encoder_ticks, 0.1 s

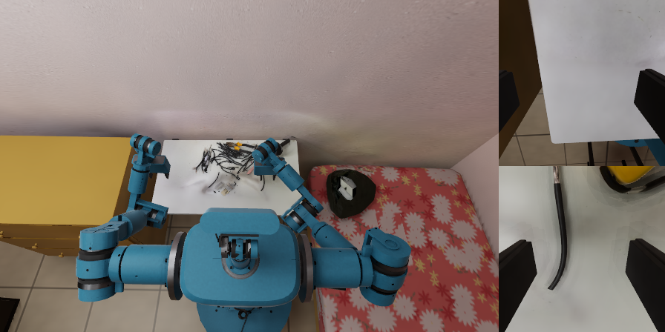R joints 144 -114 52 53 19 -109 -136, 498 -109 46, -1 -1 -100, 4 -100 0, 56. L joints -118 -88 106 -108 -13 133 -22, 467 416 108, 1 -1 -100, -2 -100 1, 72. Camera -123 -19 1274, 49 0 -87, 2 -100 1
3689,755,2644,2654,2270,811,503,56,707,1048,3254,816,1897,3567,1803,72

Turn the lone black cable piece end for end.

3685,773,2611,2672,2294,820,517,56,706,1051,3252,815,1896,3566,1804,72
